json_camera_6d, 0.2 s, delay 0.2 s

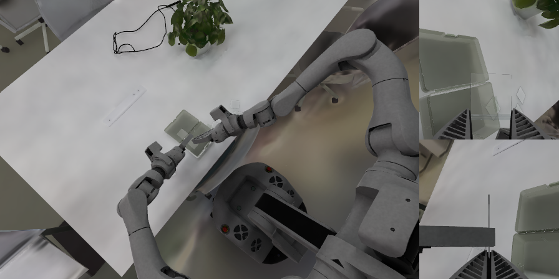R -65 5 978, -78 30 54, 36 -49 79, 1. L -100 3 981, 35 -49 79, 56 -57 -60, 47. Camera 1093, 0 -29 -96
{"right": {"position": [-0.065, 0.005, 0.978], "rotation": [-0.508, -0.814, -0.280, 0.356, -0.495, 0.793], "gripper": 0.001}, "left": {"position": [-0.100, 0.003, 0.981], "rotation": [-0.751, -0.656, -0.071, 0.557, -0.572, -0.602], "gripper": 0.047}}

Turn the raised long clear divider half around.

{"right": {"position": [-0.065, 0.006, 0.978], "rotation": [-0.510, -0.813, -0.280, 0.344, -0.491, 0.800], "gripper": 0.030}, "left": {"position": [-0.102, 0.003, 0.981], "rotation": [-0.750, -0.657, -0.075, 0.561, -0.572, -0.599], "gripper": 0.042}}
